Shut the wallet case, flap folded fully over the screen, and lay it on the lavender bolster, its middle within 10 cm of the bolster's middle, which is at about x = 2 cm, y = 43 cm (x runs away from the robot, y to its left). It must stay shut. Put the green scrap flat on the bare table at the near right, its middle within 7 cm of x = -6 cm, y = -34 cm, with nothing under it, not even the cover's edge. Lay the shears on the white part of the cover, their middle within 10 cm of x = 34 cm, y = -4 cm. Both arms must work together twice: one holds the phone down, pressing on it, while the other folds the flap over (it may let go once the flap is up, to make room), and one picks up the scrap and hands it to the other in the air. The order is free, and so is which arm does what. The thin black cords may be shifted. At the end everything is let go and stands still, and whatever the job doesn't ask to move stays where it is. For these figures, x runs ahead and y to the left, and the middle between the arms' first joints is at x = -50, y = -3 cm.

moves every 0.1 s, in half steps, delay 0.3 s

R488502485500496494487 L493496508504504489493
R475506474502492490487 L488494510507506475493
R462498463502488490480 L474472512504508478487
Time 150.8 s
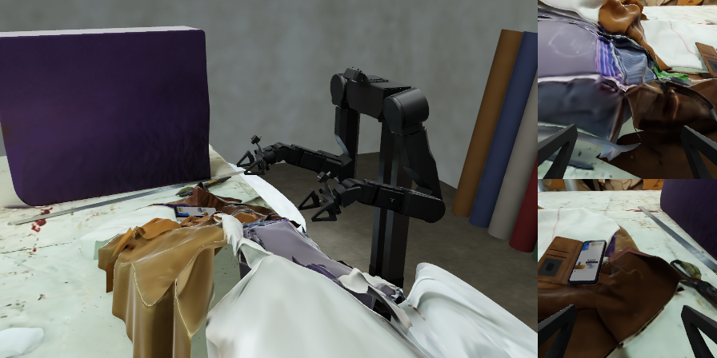C520 R468673752411533468466501594099e572687801 L525675649413535466464502593099e638684679

R461504460504486489488 L470460512502510482492
R462508463504486489481 L475472516504510476487
R462510465504488489488 L477476517506510477492
R459508468504488489481 L472470518506510477487
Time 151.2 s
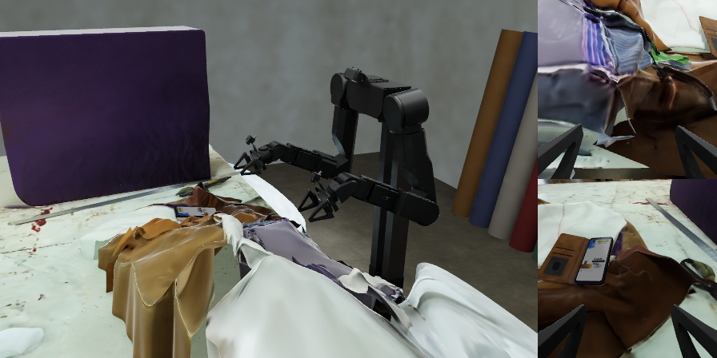C520 R464673745416540462461504592073e565687799 L523676651422556472468503595083e630685675

R458510463503486486488 L473474516506510472492
R455512465505486485481 L466476517507512475487
R455514465505486485488 L462482518508512473492
R457516465505486487480 L464498510500516470488e404298192
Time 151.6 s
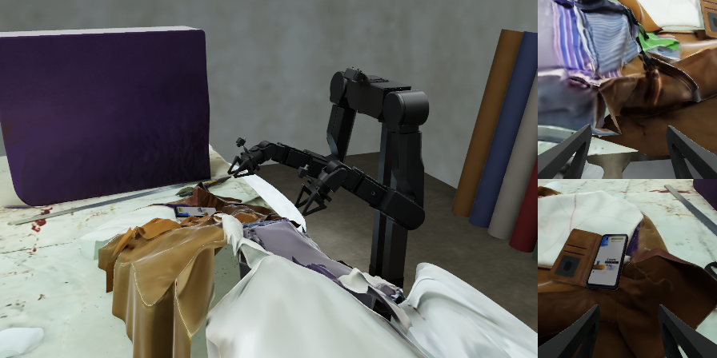C520 R458674737425548455453508588047e554685795 L520673656435574481475503597066e615682662

R458520470505488487488 L471504498492516465493e394302272
R459524472507488486481 L465510502494514470487e405368388
R461524473507488486488 L455506507496512482492
R462526475505488487492 L456514516504508489485
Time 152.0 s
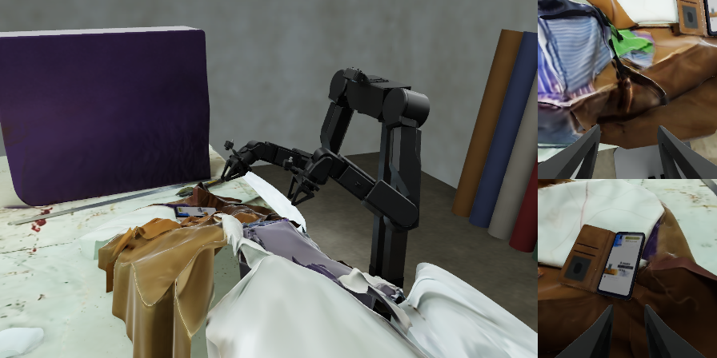C520 R451676728435556448445513583021e543682792 L513670661447585495484496599050e599665632

R463528478505490487500 L451516525507510494490
R466534483505492487500 L438510524506510502483e451474501
R466532481505490487500 L429506519505510508489e450466497
R465538479505488485500 L420514515501512509484
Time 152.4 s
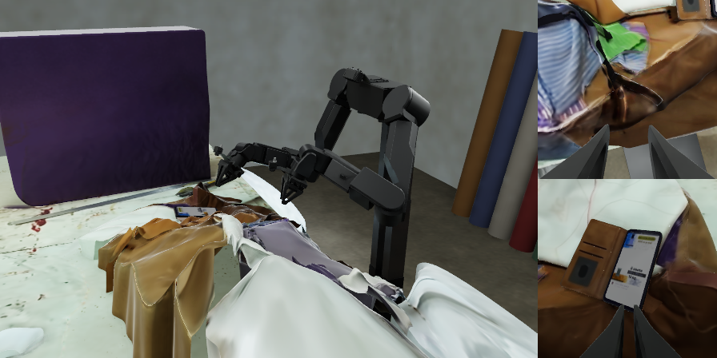C520 R445681720446563444439517577008e532677788 L504671665454589501494496600028e585650622

R462542475505488485500 L412528519505512510491
R464542481504488482492 L406538530507512509487
R471542485505488481492 L409538522507510509493
R475530493504494489500 L412542513505506508500
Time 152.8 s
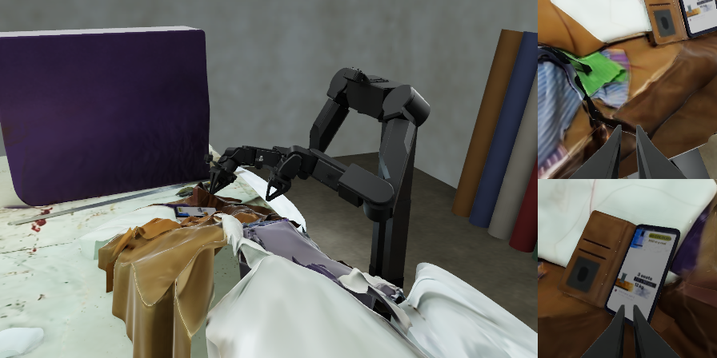C520 R441686714456568441434521573008e525673785 L490673669448585507505494600007e577648624

R479522499 L416552510504504506500
R490516503 L419562511505506504500
R494510504 L422566510505504504500
R494500504 L430564504503502503500
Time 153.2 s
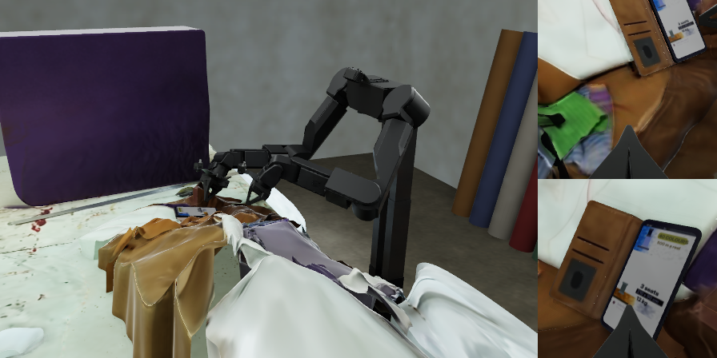C520 R437691710465572440432526569000e518668783 L474679674442580515514491599000e569650630

R494498504 L440560506503504503500
R494498504 L456544503
R494498504 L469532497
R494498504 L483516500
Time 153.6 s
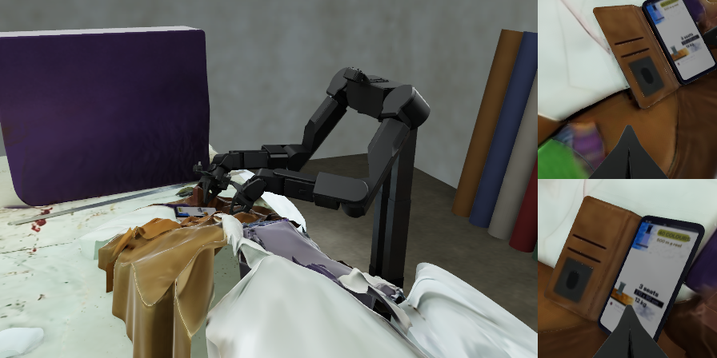C520 R437692711466572440433526569000e518667783 L460690677439576521521490597000e562651636

R496500505 L490506503
R496500505 L495502507
R498502506 L495500507
R498500506 L495500507
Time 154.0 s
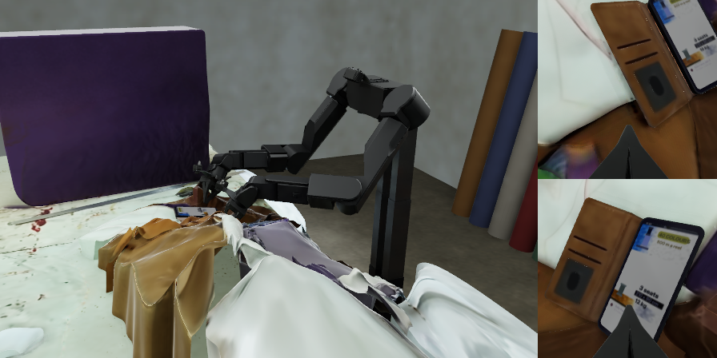C520 R437691710466572440432526569000e518667783 L457693676440577521520490597000e559650639

R499500504 L495500507
L496500505
hold
hold
hold
